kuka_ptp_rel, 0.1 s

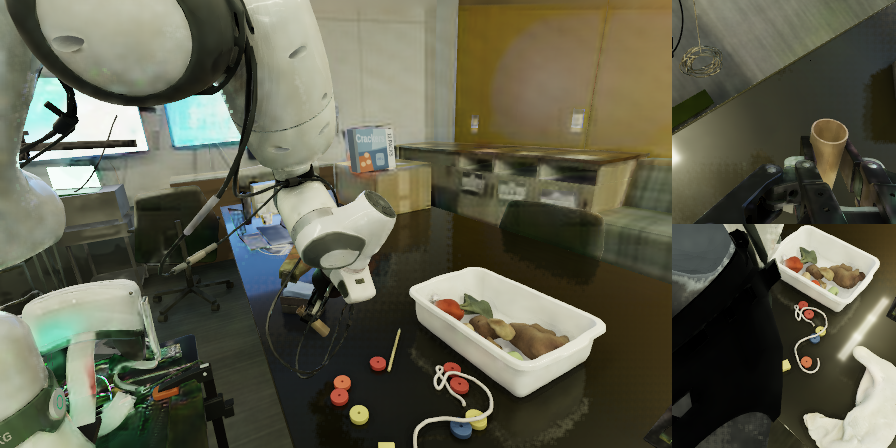R joints -41 45 51 -130 -3 145 42, 439 215 133, -30 50 -81, 61 76 24, 24. Camera 261 -432 555, 36 88 -30, 92 -40 -7

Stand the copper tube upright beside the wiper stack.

PTP_REL {A1 0.80, A2 2.47, A3 -0.11, A4 2.14, A5 1.55, A6 -2.30, A7 0.91}
GRIP(0.0)
